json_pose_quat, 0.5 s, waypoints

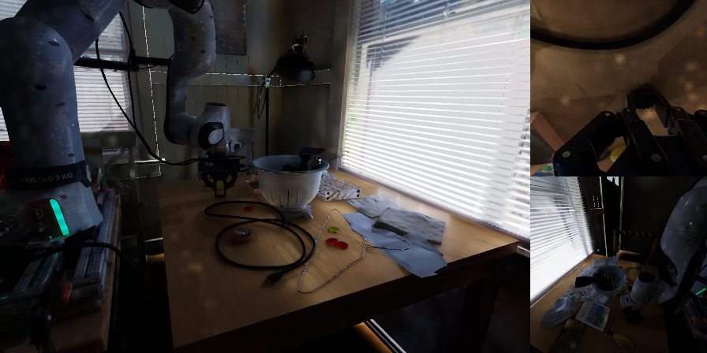R 431 312 17, 7 22 -97, -95 32 1, 31. Camera 154 -671 373, 41 87 -28, 90 -43 1
{"arm": {"position": [0.431, 0.312, 0.017], "rotation": [0.093, -0.577, 0.809, 0.070], "gripper": 0.031}}

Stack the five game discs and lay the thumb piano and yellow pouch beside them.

{"arm": {"position": [0.433, 0.319, 0.021], "rotation": [0.106, -0.569, 0.812, 0.074], "gripper": 0.000}}
